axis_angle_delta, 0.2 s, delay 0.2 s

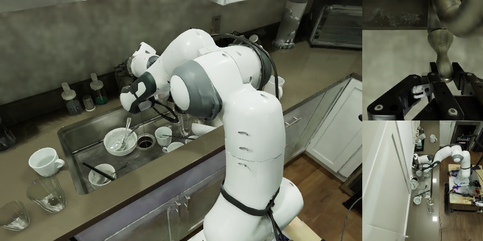R 785 -6 214, 92 2 -40, -1 100 2, 26. Camera -89 264 705, 61 -40 -69, -55 -83 0

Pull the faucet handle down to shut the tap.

position: -1.4 -0.2 -1.1; rotation: 0.34 0.90 -0.27 1.7; gripper: 6.7
